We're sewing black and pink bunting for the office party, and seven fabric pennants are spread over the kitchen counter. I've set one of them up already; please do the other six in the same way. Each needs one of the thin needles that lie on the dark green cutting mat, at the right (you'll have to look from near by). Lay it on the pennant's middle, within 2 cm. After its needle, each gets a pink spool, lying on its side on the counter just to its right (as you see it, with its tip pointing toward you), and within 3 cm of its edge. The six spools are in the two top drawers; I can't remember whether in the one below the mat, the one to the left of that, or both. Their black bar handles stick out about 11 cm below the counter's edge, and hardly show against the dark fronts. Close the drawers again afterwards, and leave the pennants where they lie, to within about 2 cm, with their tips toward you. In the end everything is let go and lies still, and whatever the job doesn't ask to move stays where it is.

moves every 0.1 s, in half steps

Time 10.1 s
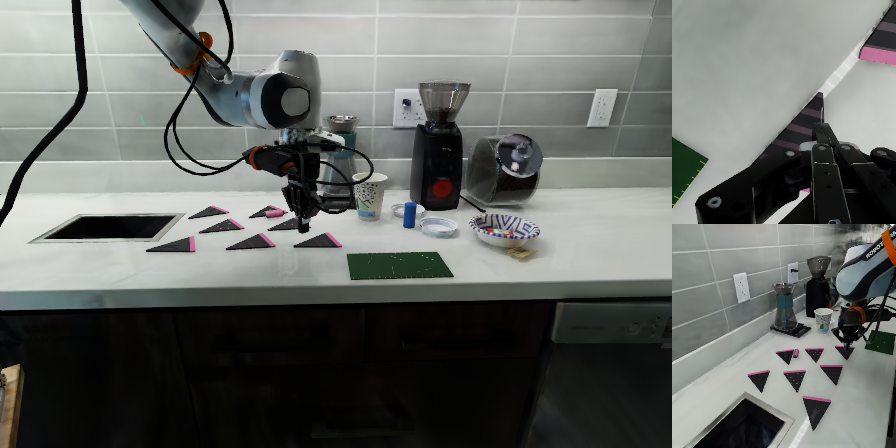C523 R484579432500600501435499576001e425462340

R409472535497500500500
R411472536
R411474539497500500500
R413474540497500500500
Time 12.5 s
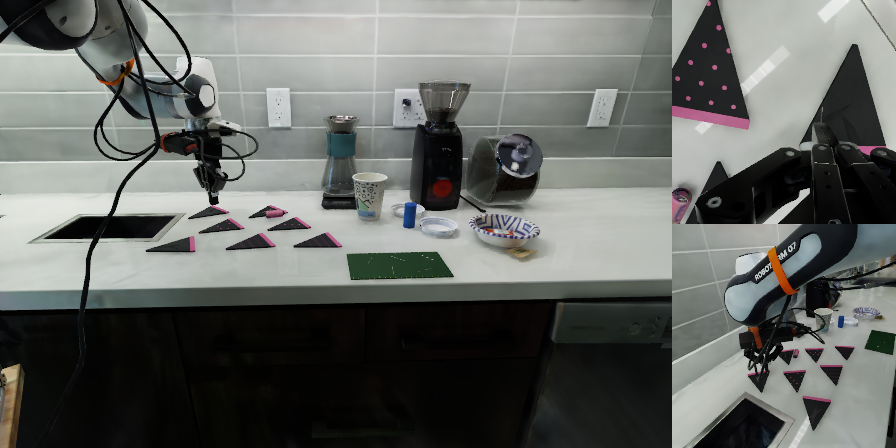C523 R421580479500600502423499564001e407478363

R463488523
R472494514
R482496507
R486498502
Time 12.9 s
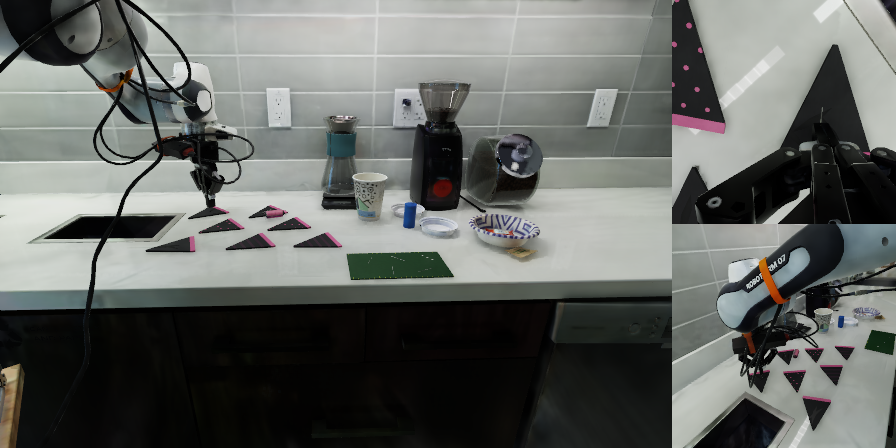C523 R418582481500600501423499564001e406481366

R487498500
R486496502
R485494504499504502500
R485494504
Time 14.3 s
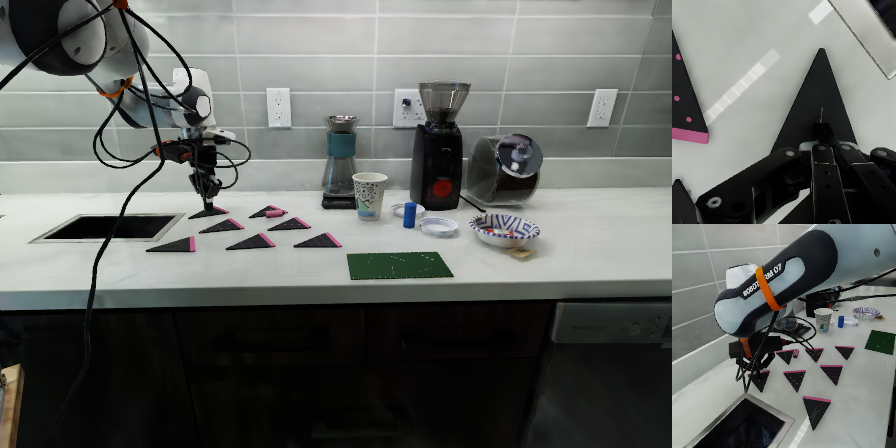C523 R415585483499600501424499565001e406483367

R503496492
R503498492
R502498494
R501496496
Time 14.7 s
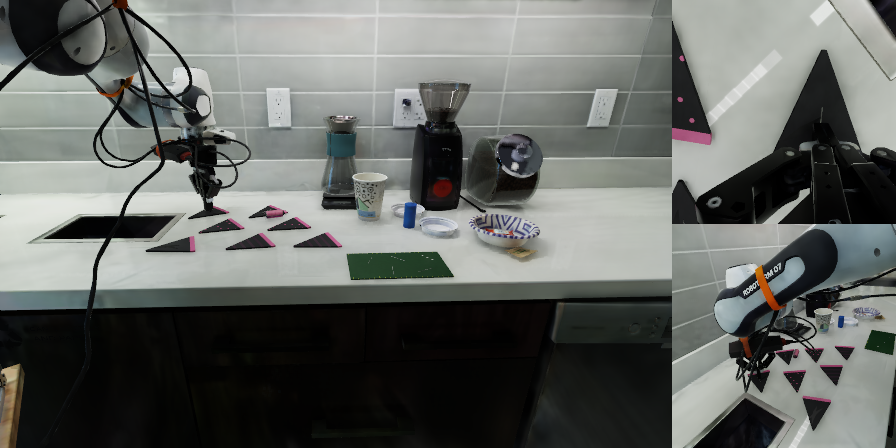C523 R416585482499600500424499565001e406483367

R501498496
R501498498
R501498498
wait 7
R503502500
R503508502
R503508502498500499522
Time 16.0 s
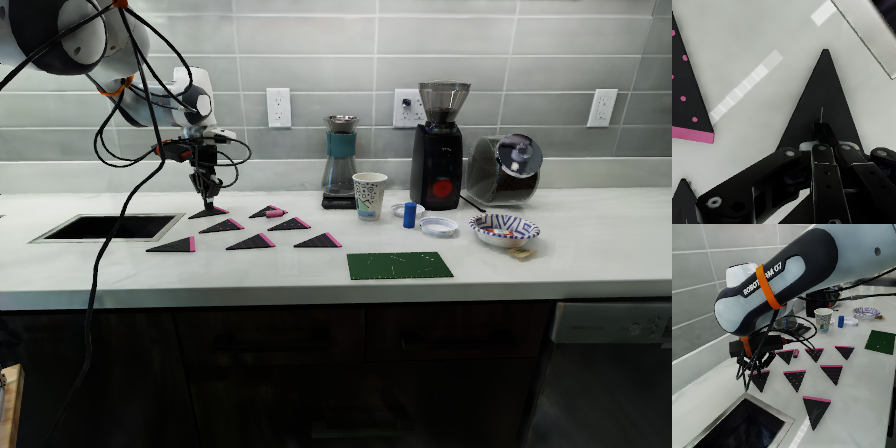C523 R416585482499600500424500565002e406483367

R500508503500500500522
R500508503500500500519
R501508506500500500510
R501508506
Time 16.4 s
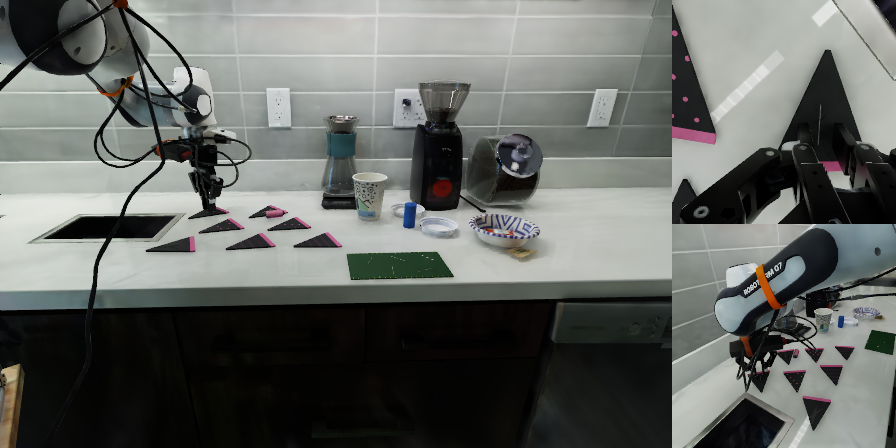C523 R416585482500600500424500565022e406483367

R501508506
R501508506
R501508506
R501506506
R499504504
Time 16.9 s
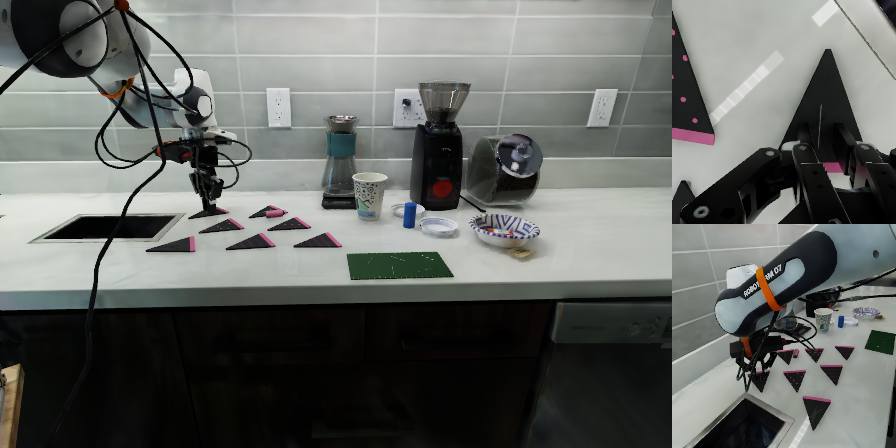C523 R416585482499600500424500566022e406484367

hold
hold
R510462493500496500500
R522426484
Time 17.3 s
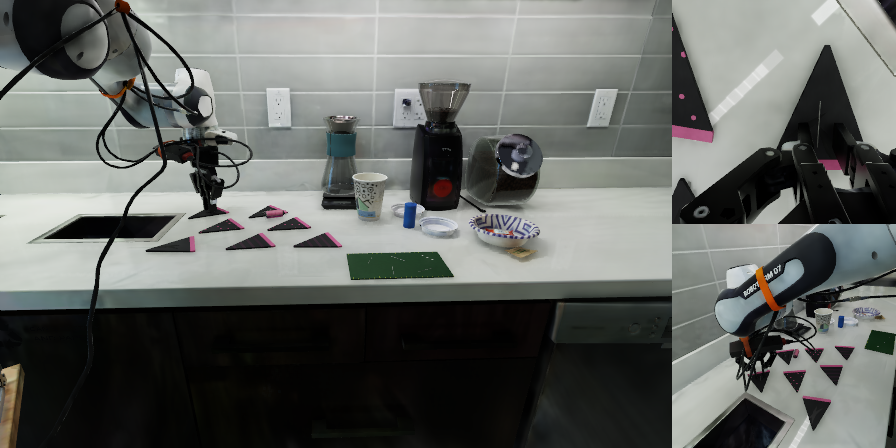C523 R417584483499600500425500566022e407484367

R544426468500492500500
R561436451500490500500
R572460436499490502500
R574482423499490502500
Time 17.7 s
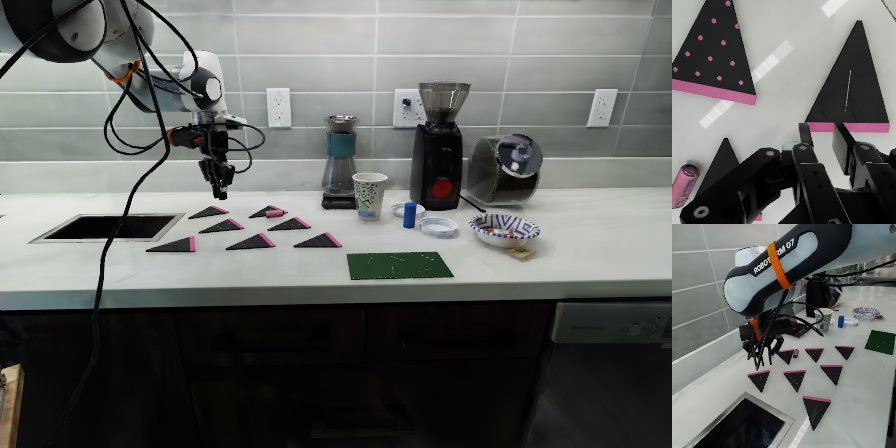C523 R427576480501600500423501564022e409480364

R569494419498488503500
R565496421500488503500
R563494425502488504500
R560494425502488504500
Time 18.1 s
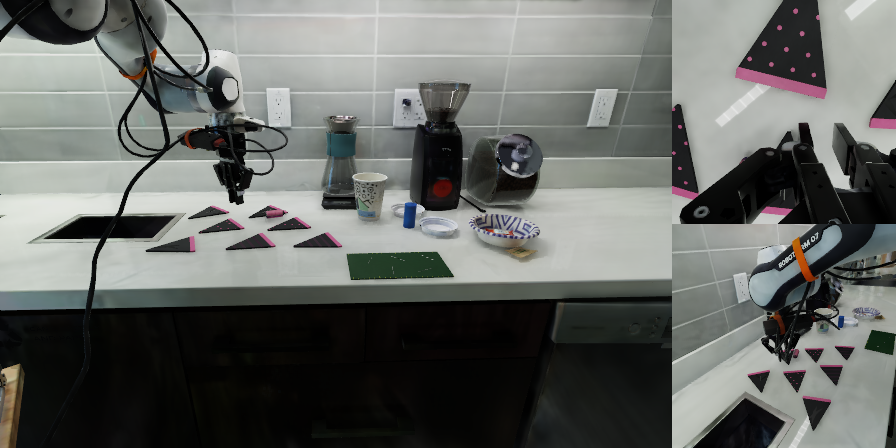C523 R440576471501600498421502561022e414475360

R560492425502488504500
R560492425505490504500
R559492427505490504500
R557492426505490504500
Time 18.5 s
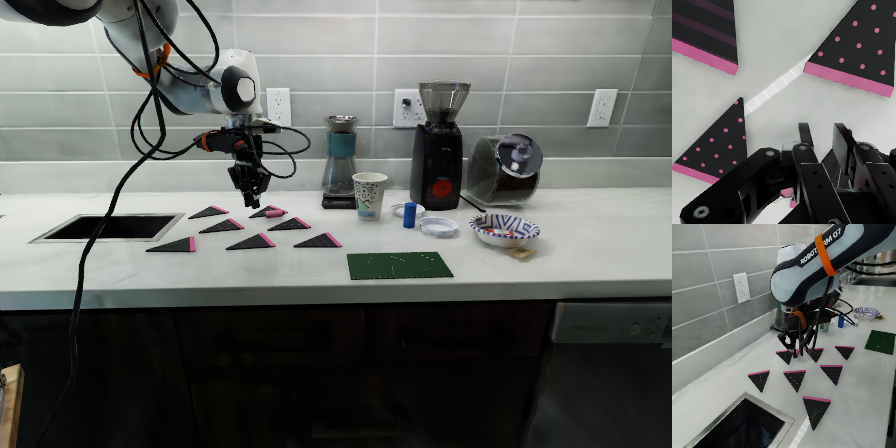C523 R452576463502600498419502558022e418472355

R557492426504490505500
R559492427504490505500
R561492428505490504500
R559492430505490504500
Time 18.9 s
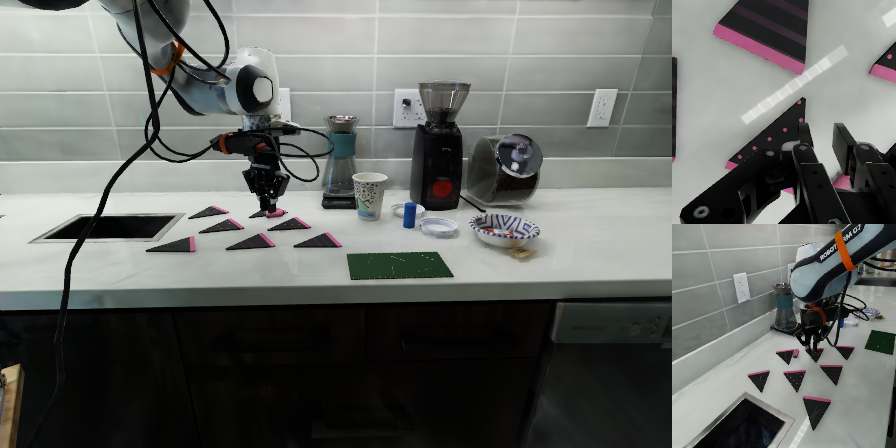C523 R463576455501600498417502556022e422469351

R559492430505490504500
R559492430505490504500
R561494431505490504500
R560494432506490502500
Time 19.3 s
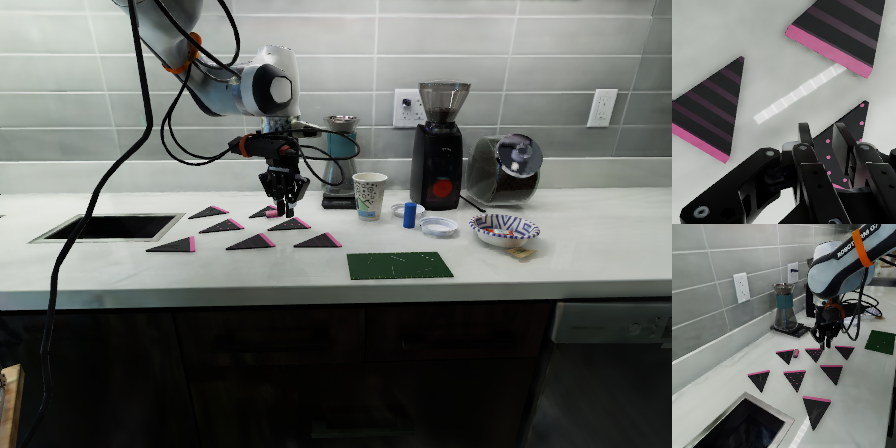C523 R475576447501600497415502553022e425468347

R560494432506490502500
R559494434506490502500
R559492434505490504500
R560492435505490504500
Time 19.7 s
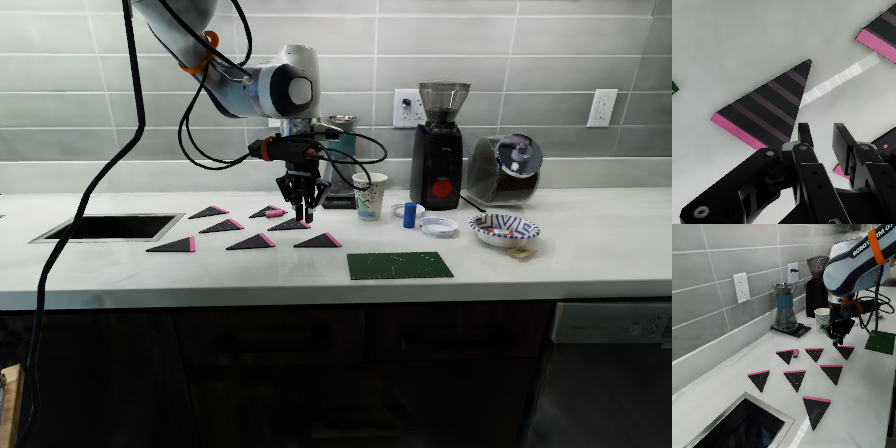C523 R485576440501600498413502550022e428467344

R560492435505490504500
R560492435506490502500
R561492438506490502500
R562492439506490502500
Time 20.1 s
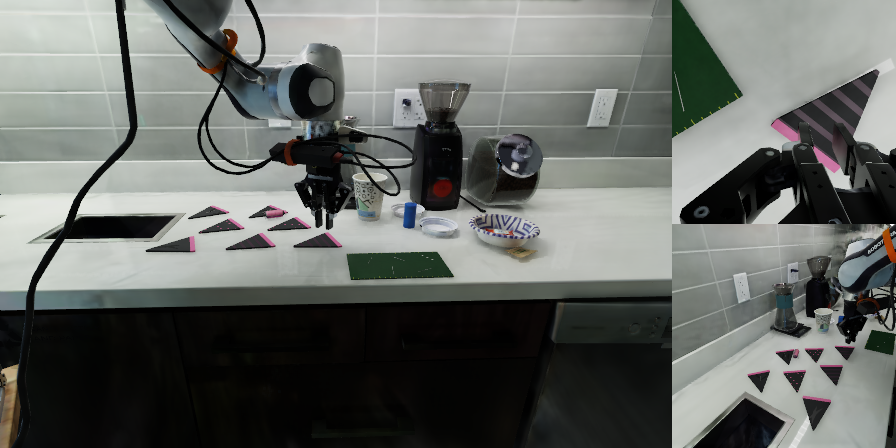C523 R498576430500600497412502547022e432467340

R563492442506492502500
R563492445506492502500
R566492447506490502500
R567492450506490502500
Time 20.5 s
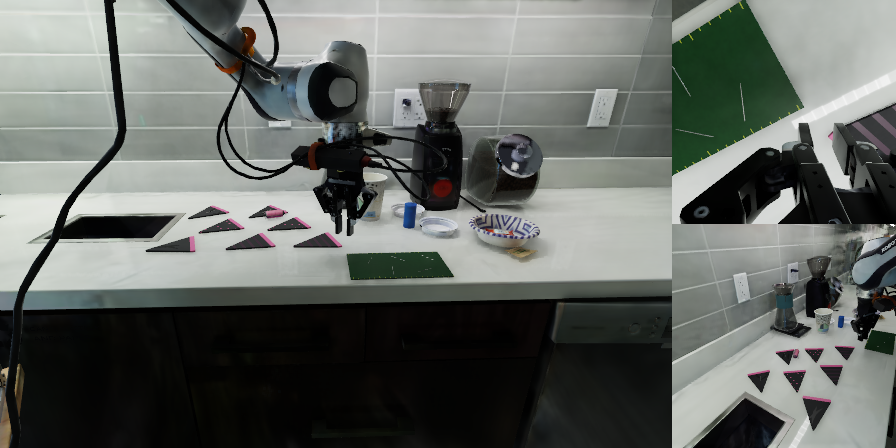C523 R509576421501600497410502544022e435467337

R545494466506492502500
R540500472505494504500
R537506477505494504500
R537508477505492504500
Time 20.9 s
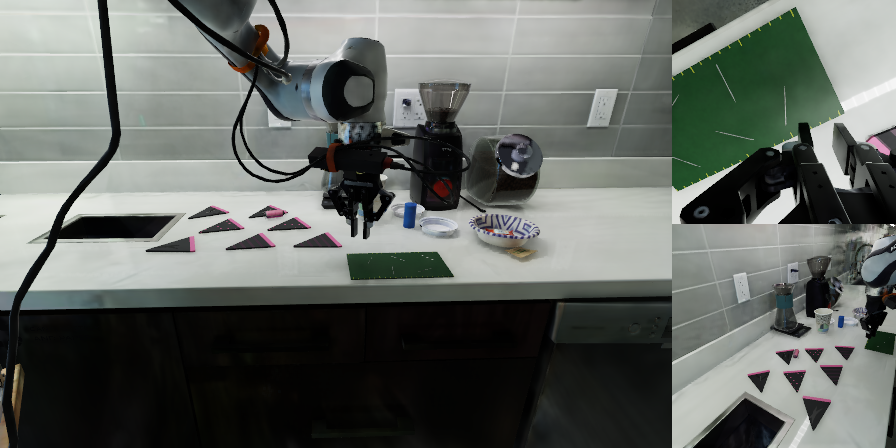C523 R516575416501600498409502542022e437468335

R529508481504494505500
R520516487504494505500
R510520493504496505500
R505522496505496504500
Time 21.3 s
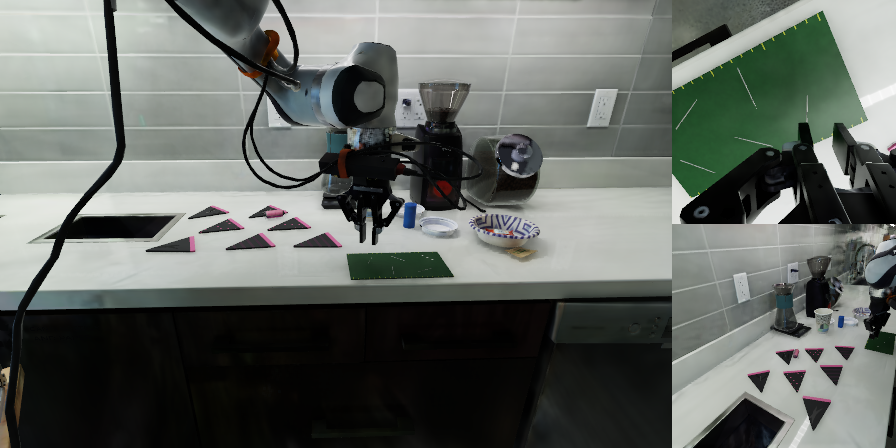C523 R520578414501600498409502541022e440470335

R505522496505496504500
R507520498506496502500
R510518497506496502500
R511518498506498502500
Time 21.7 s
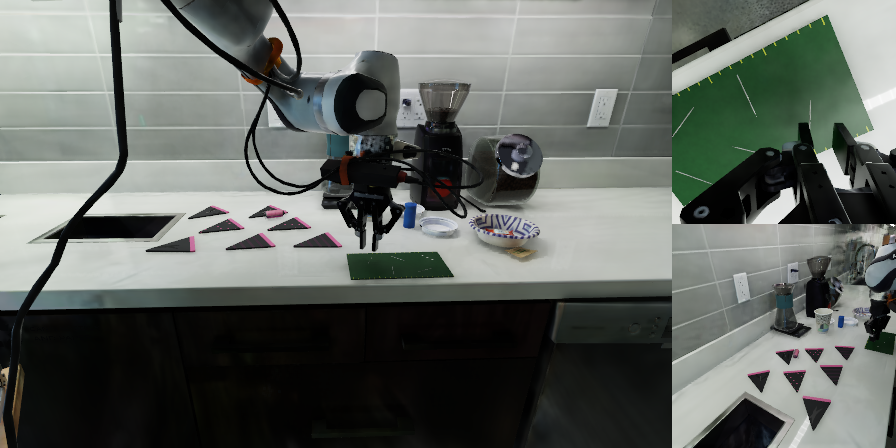C523 R520580413500600497409501540022e440471335

R510516500507498500500
R509512502507498500500
R508506503507496500500
R505502504507496500500
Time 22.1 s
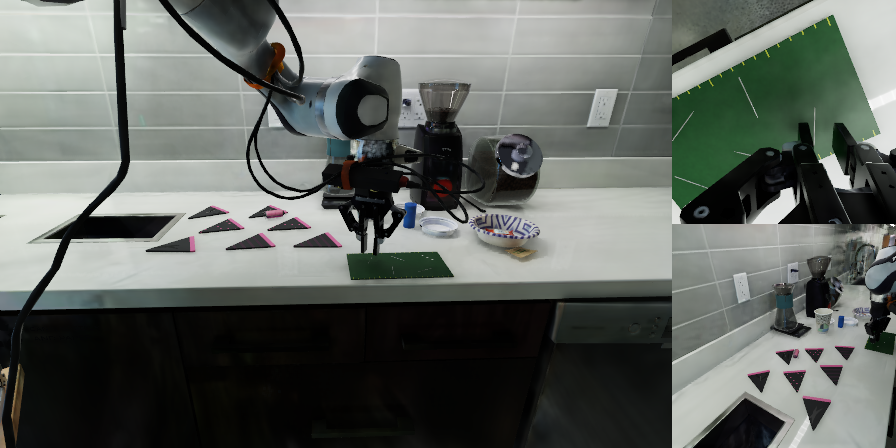C523 R521582412500600497409501540022e441472335

R505500504507496500500
R505502504507498500500
R504502501
hold
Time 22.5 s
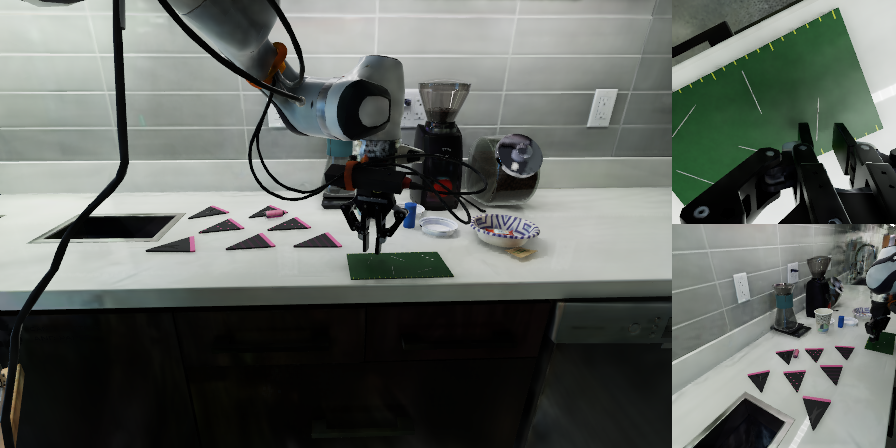C523 R522582413500600499408500540022e441472335

hold
R496502499
R494502498
R494500498
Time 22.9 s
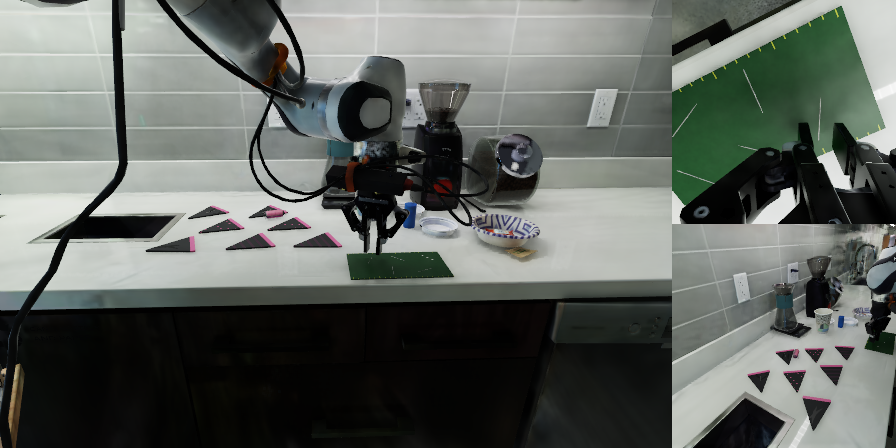C523 R522582413500600500408499539022e442472335

R494500498
R496498499
R496496499
R497496498
R497496498
R494510495
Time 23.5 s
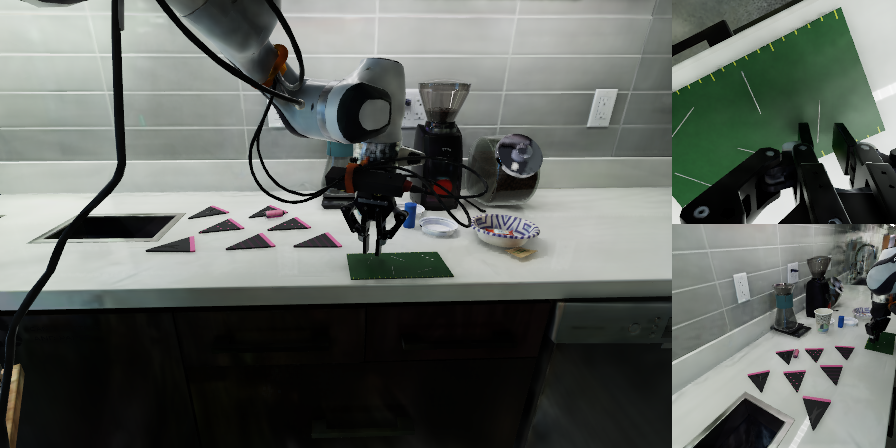C523 R522583413499600500408499539022e442472335

R493522492500498500500
R494528491
R498528493
R502520494
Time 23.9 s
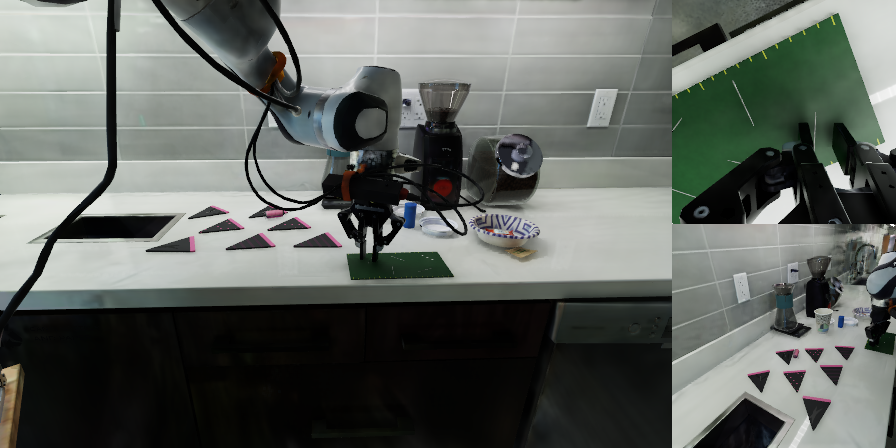C523 R520586412499600500408499539022e442472335

R505516496
R505514496498498499478
R505514496498498499478
R505514496498500499481
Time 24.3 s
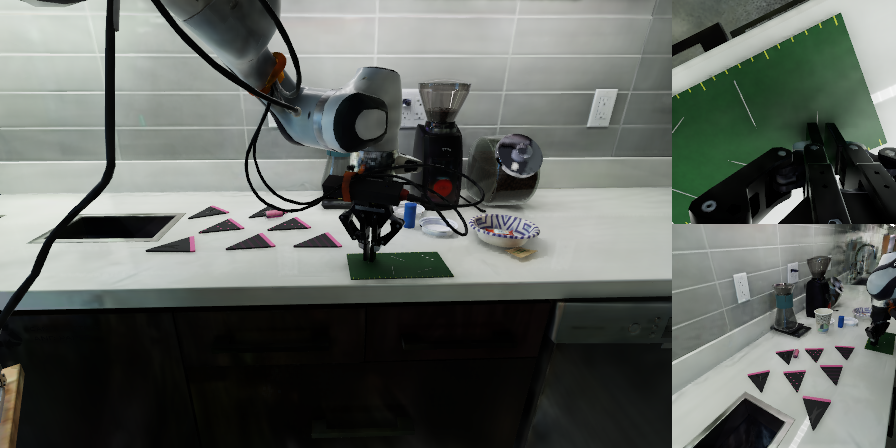C523 R521586412500600501408499539010e442472335

R502514497497500500490
R502512497
R502512497
R502512497
R502512497
R502512497
R502512497
R502512497
R495470506497504500500
R488428513497510500500
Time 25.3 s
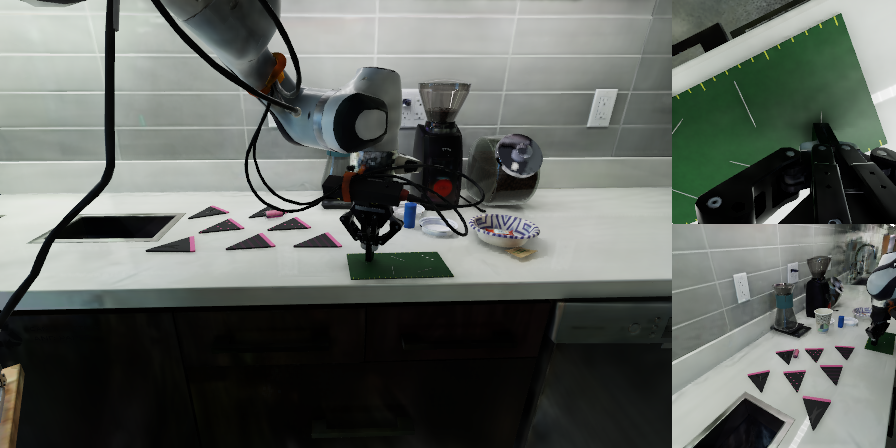C523 R520586412499600500408499539001e441472335

R469420532497518500500
R453414550500524500500
R439430562500528500500
R432448565500530500500
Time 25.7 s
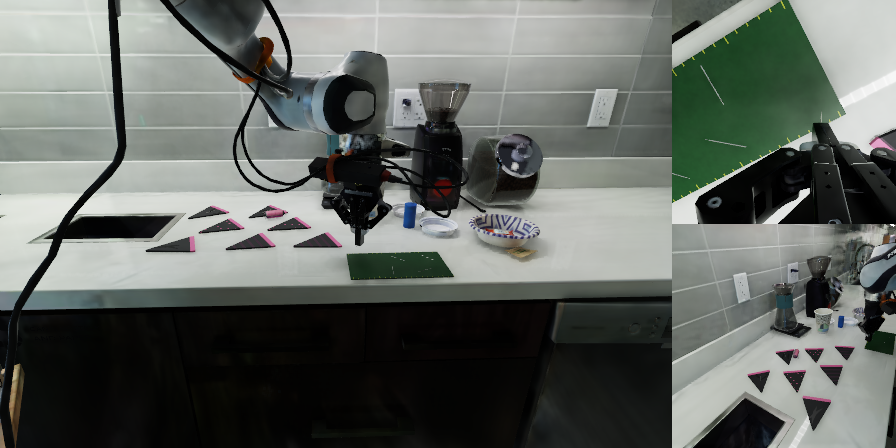C523 R514580419500600500412500547001e438470337

R431462563500530500500
R432468562500530500500
R433468560500530500500
R435468561500530500500
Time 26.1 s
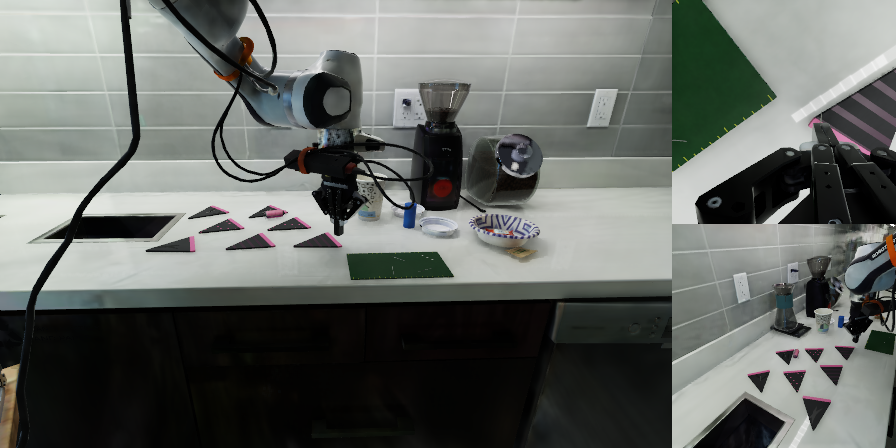C523 R504579429500600500418500557001e434470341

R435468561502530501499
R436468562502530501499
R438470564502532501499
R439470566500532503500
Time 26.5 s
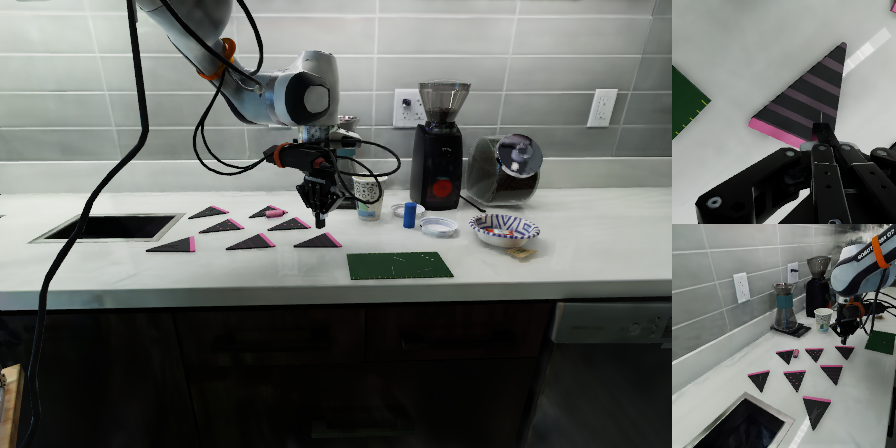C523 R493579438500600500425500566001e430470345

R439472569500532503499
R441474573500530503500
R443476574500530500500
R443478574500530500500
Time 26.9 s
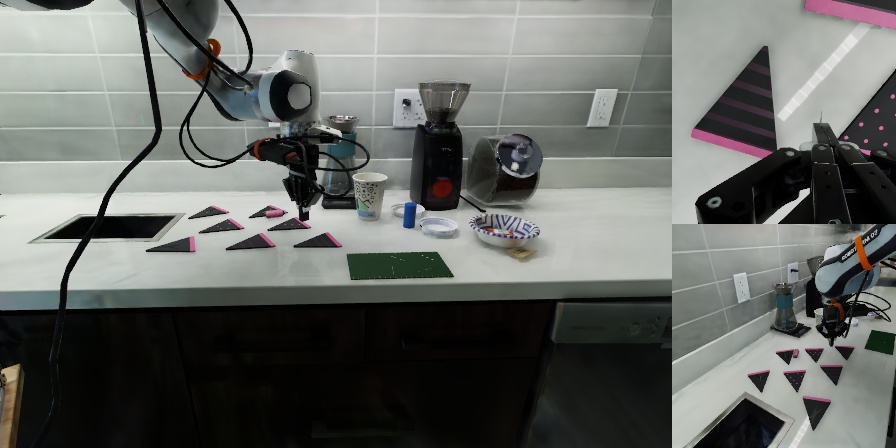C523 R483578448500600500434500575001e427471349

R461478556500524503499
R466484549500524503500
R472488544500522503499
R472490544500522503500
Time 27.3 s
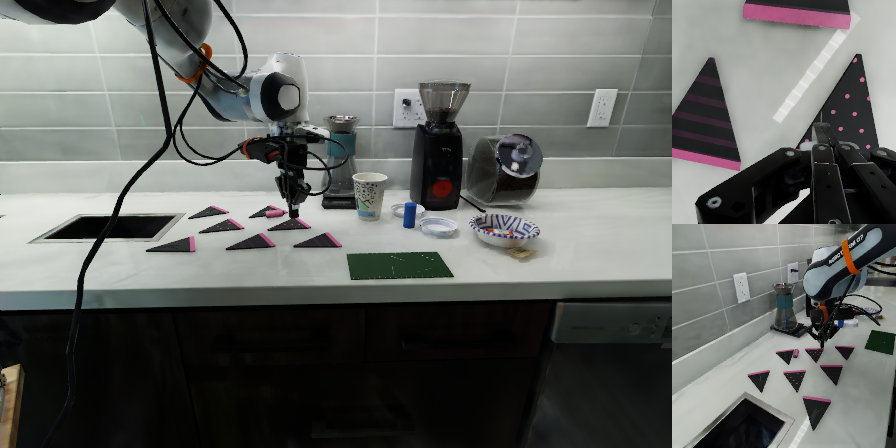C523 R477579454500600500440501580001e425474352

R478488536500518503500
R486492529500514503500
R493496520500512503500
R497498518502510501500
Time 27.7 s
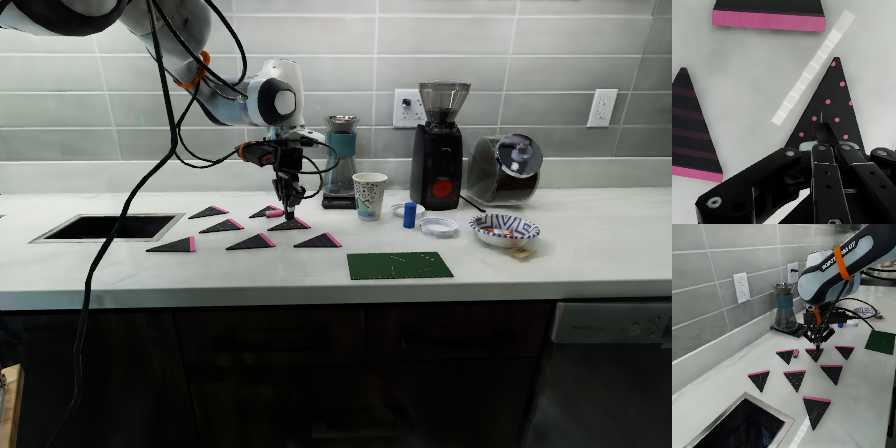C523 R475582456500600499443501582001e424476355

R498498516502510501500
R497496518502510501499
R497496520503510500499
R499496522504508501499
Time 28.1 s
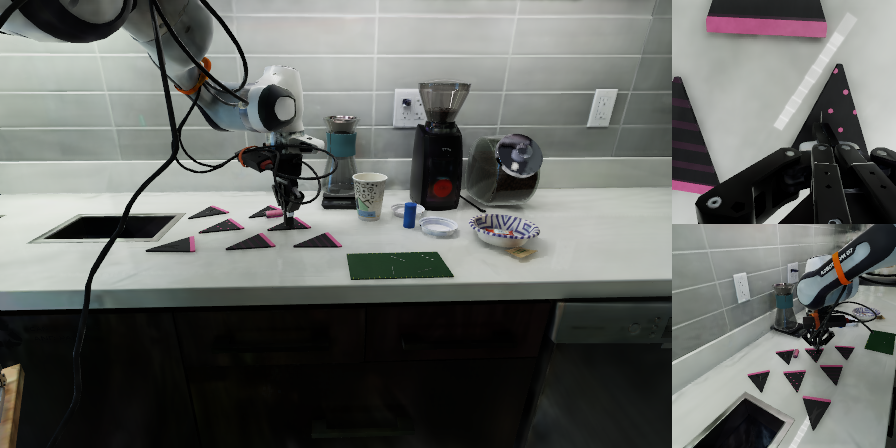C523 R474585456500600498444502583001e425477355

R501494523504508501499
R502488521504508501499
R502484521504508501499
R502484521504508501499
R502484521504508501499
R500484520504508501499
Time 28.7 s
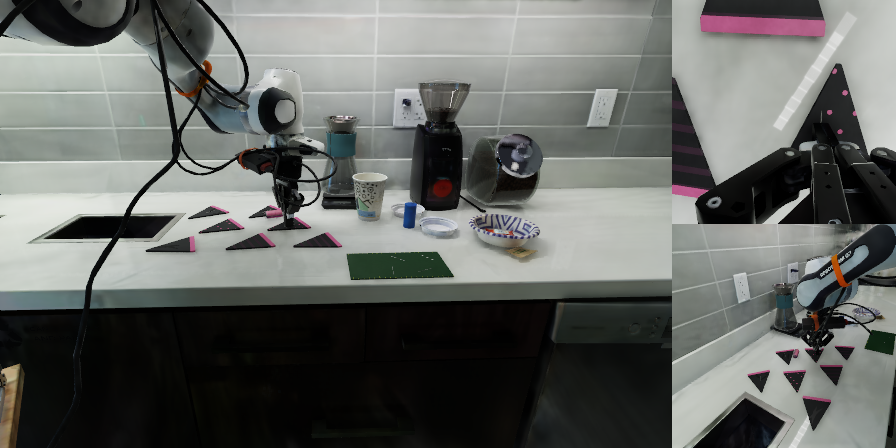C523 R474586456500600498445501584001e425478356

R500484520504508501499
R501484516503506500499
R502486511
R501490506
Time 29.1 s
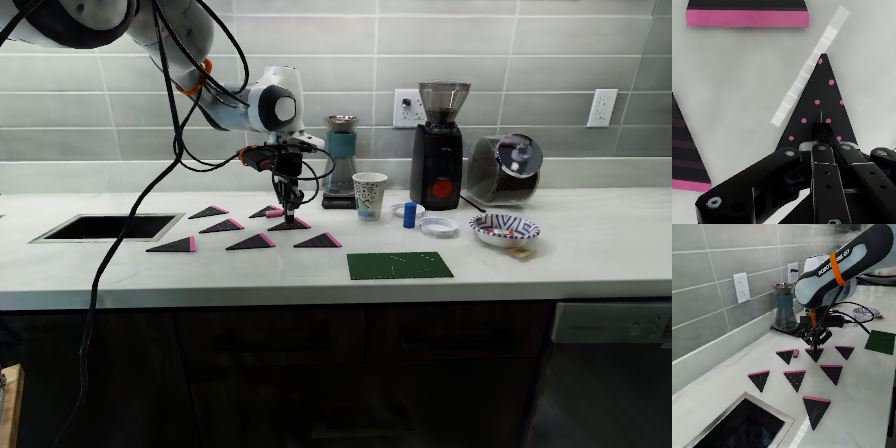C523 R474584459500600500447500585001e425479356

R500496500
R498500496
R498500493
R498500493
R498498496
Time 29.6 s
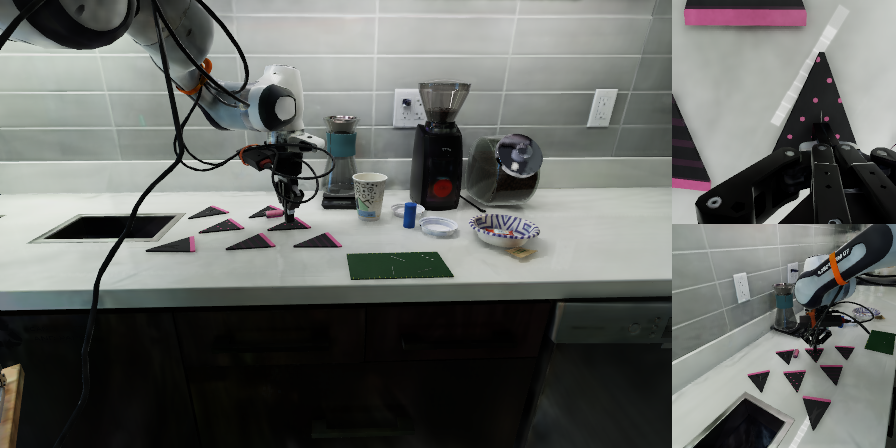C523 R474584459500600500448500585001e424479357

hold
hold
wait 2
R500504497
R500510497
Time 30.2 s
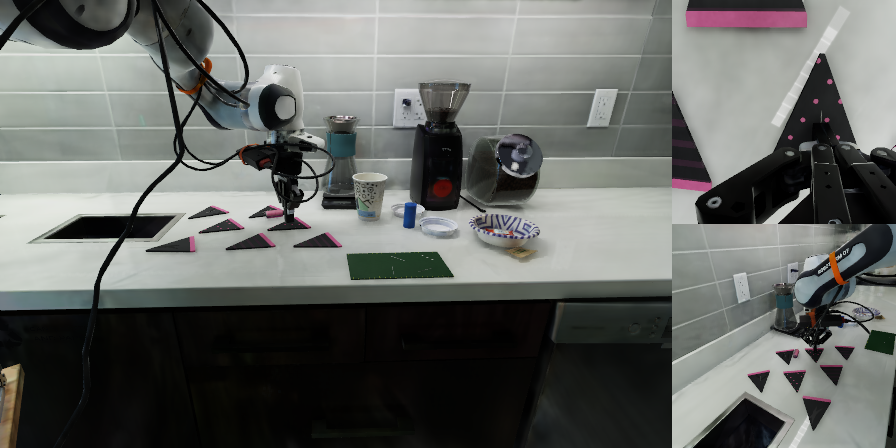C523 R474584459500600499448500585001e424479357

R500510497500500500521
R500510497500500500521
R500508500500500500519
R500506500503500500510
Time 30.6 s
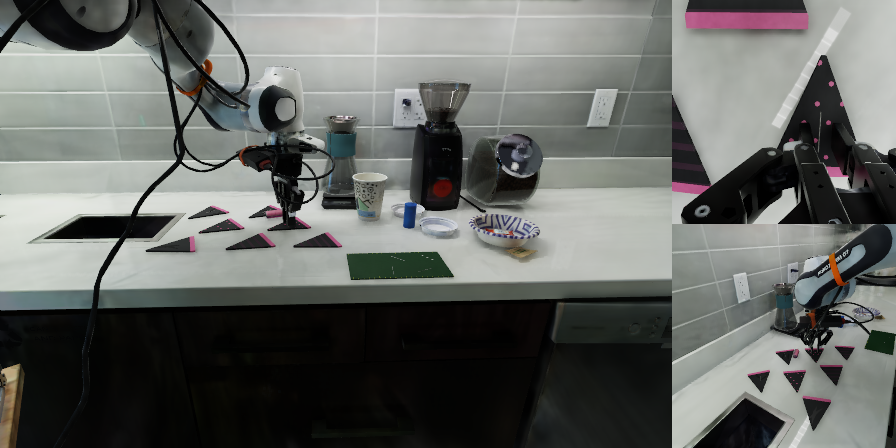C523 R474585459500600499448501585021e425479357

R500504500
hold
hold
hold
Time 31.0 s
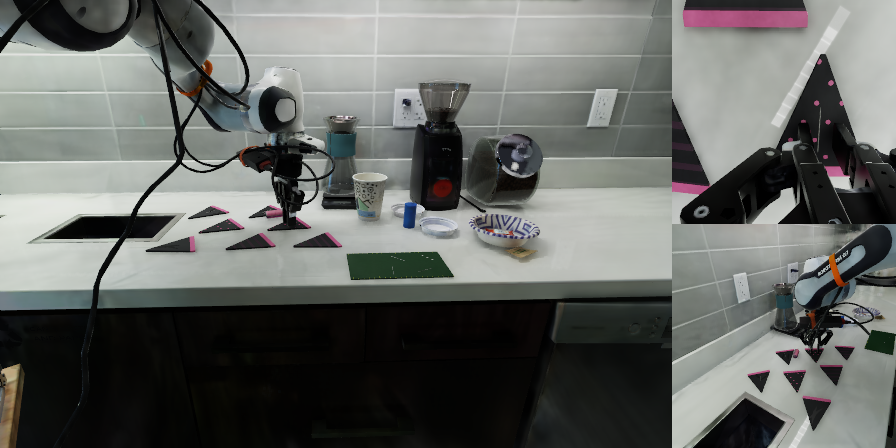C523 R474585459500600500448500585022e425479357

hold
hold
hold
R500496497
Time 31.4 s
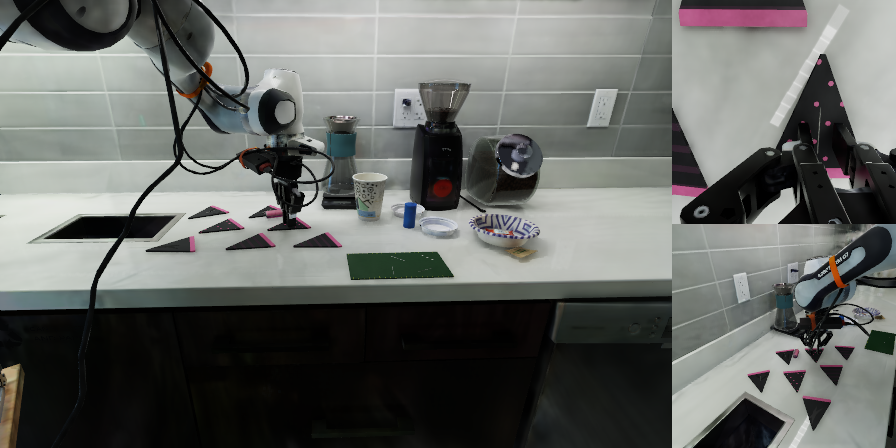C523 R474586459500600500448500585022e425479357

R511458488
R524424478
R542422459
R553436442496500502500
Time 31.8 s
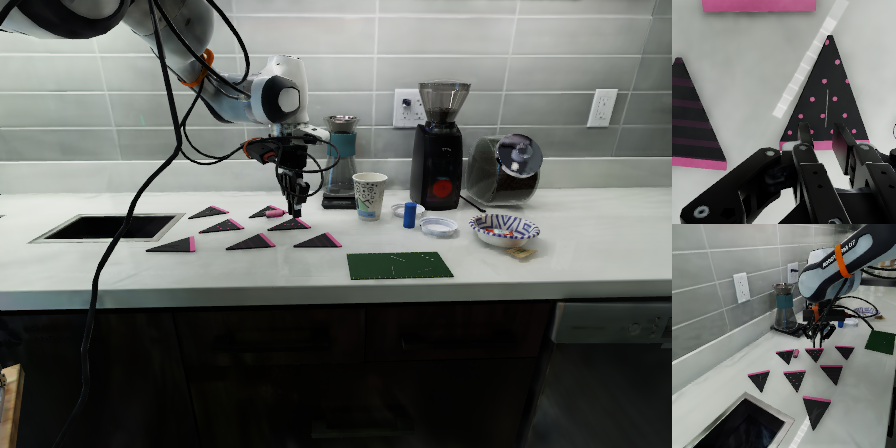C523 R479578457501600502450499586022e425476354

R561464431495498504500
R563486428495498504500
R562498429495496504500
R561500431495496504500
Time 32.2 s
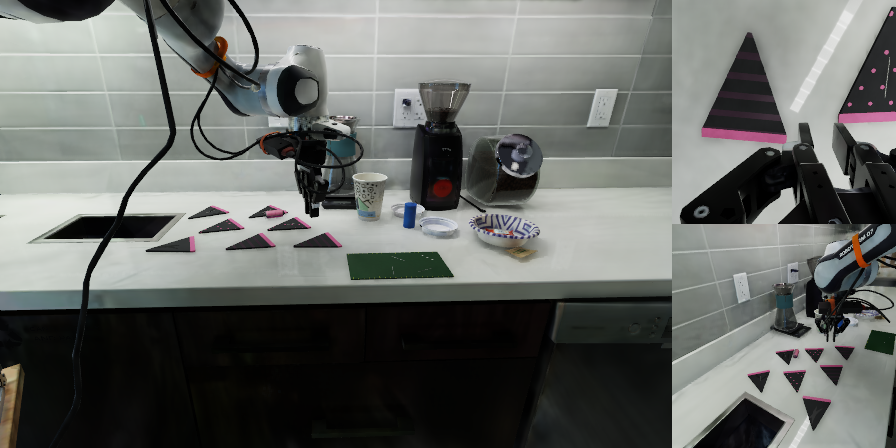C523 R489576449501600501452499587022e428473350

R560496435498496503500
R562494436
R562492436
R564492438
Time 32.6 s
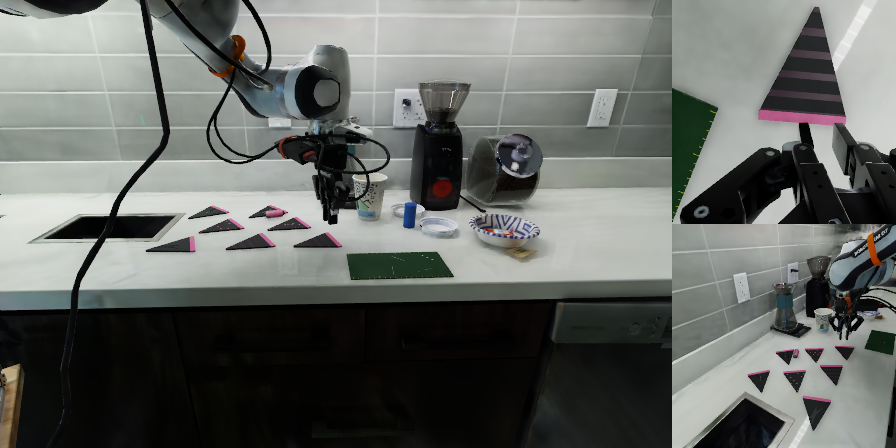C523 R502576438500600500453500588022e432473346

R562492439499496502500
R563494442
R563494442
R564494443
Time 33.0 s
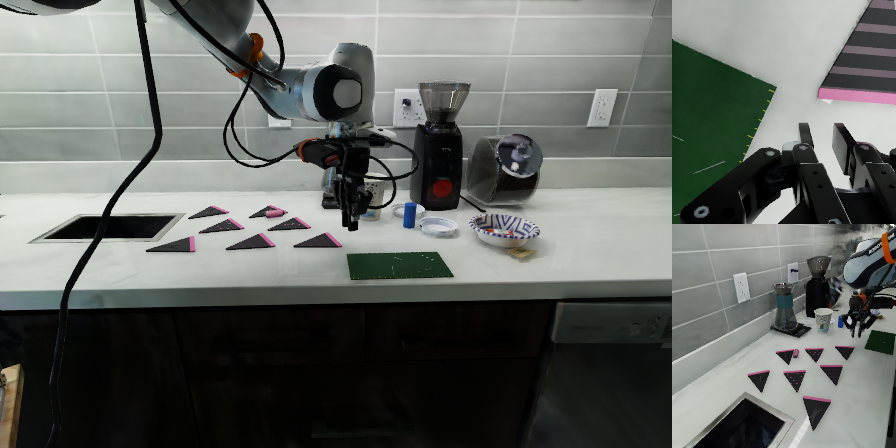C523 R512576428501600500454500589022e435473343

R566494444499496502500
R568492445
R571492448
R571492451
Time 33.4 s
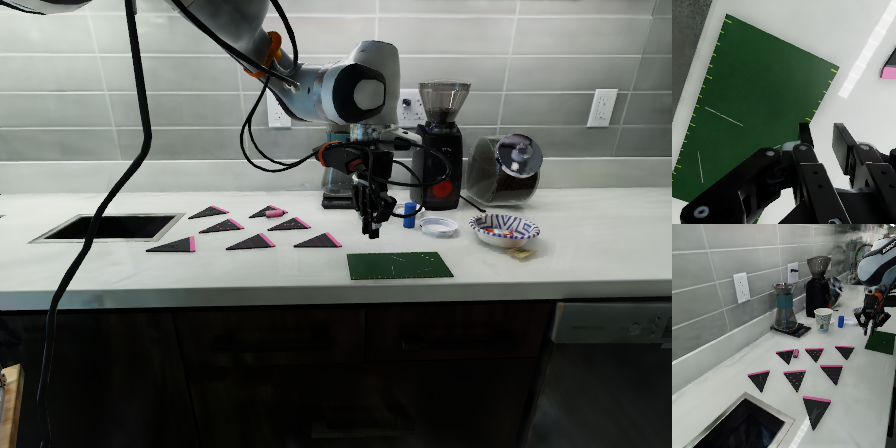C523 R523576418501600500455500589022e438473340

R573494452500496503500
R574496453
R576500454
R578502455499496504500
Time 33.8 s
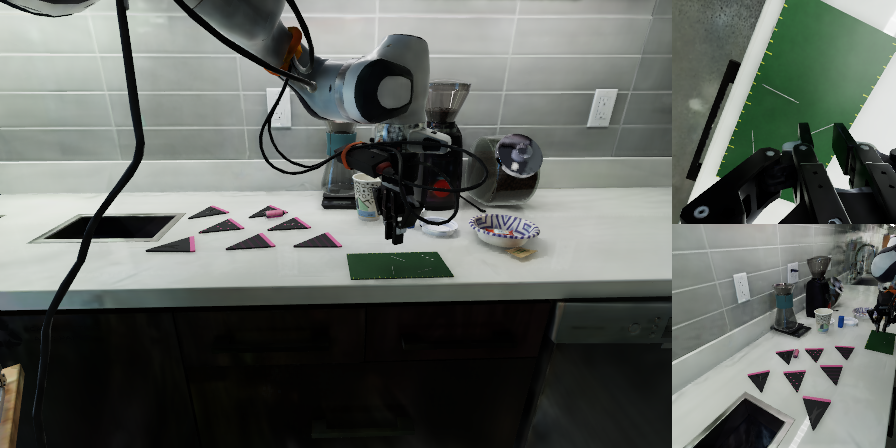C523 R534574409501600501456500590022e442474337

R556504474499494504500
R553508479498494503500
R547510483498494503500
R546512484498494503500
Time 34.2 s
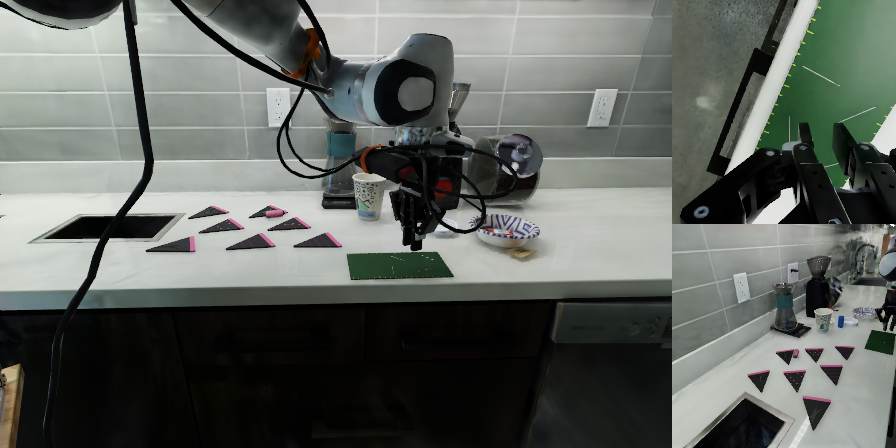C523 R541575403501600500456500590022e445477335

R538510489498494503500
R530518493499494504500
R523522499499494504500
R519524501499494504500
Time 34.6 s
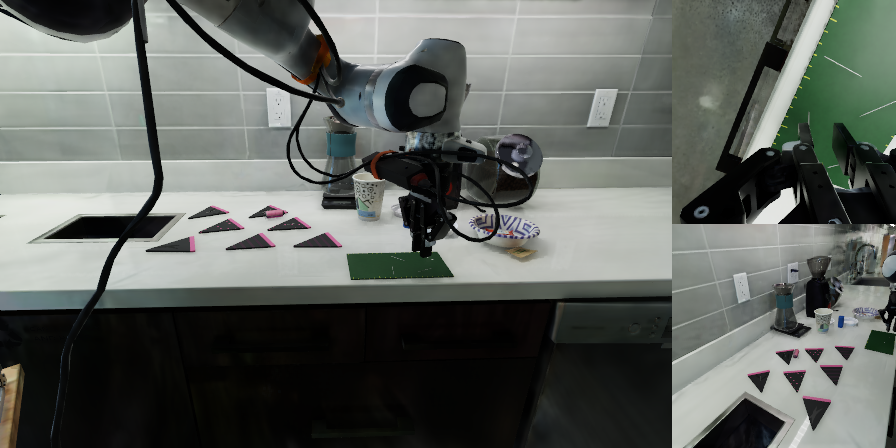C523 R544577401501600500457500590022e447479335

R516524502499494502500
R515522503499494502500
R518520503499494502500
R519520504500494500500
